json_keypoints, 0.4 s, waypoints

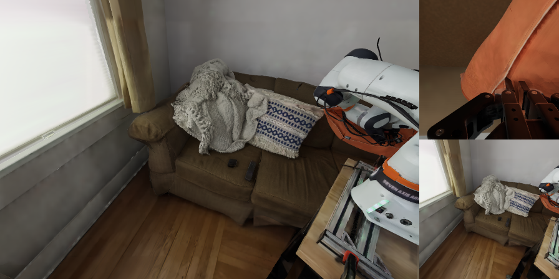R 633 -6 264, 48 -43 -76, 72 69 7, 11. Camera -666 166 795, 57 56 -60, 74 -67 6
{"arm": {"points": [575.2, 45.0, 356.1, 622.2, -16.9, 263.4, 644.1, 4.2, 265.4]}}

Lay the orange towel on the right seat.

{"arm": {"points": [629.3, 22.7, 350.2, 682.0, -42.7, 263.9, 697.2, -29.1, 265.3]}}
